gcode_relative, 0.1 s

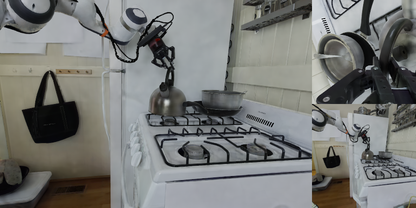R 698 -336 276, 8 -57 -82, -13 81 -58, 19. Camera -108 -661 251, 88 44 -17, 45 -89 4

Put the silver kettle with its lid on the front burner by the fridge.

G91 G1 X-0.2 Y-0.3 Z-3.1 A-0.1 B0.0 C0.2 S0.2
